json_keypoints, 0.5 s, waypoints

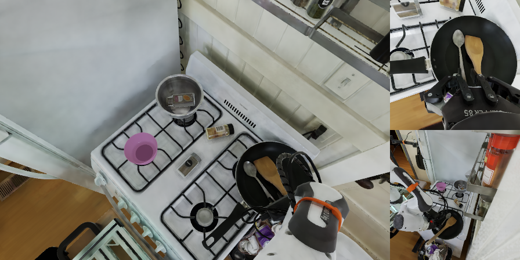R 507 -92 83, 27 45 -85, 94 -33 12, 29. Camera 258 48 879, 28 25 -93, 70 -72 1
{"arm": {"points": [475.5, -145.8, 185.1, 484.7, -84.2, 79.7, 530.3, -100.1, 85.6]}}

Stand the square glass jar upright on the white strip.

{"arm": {"points": [511.1, 26.5, 240.4, 511.5, 58.4, 122.3, 558.4, 60.2, 132.7]}}
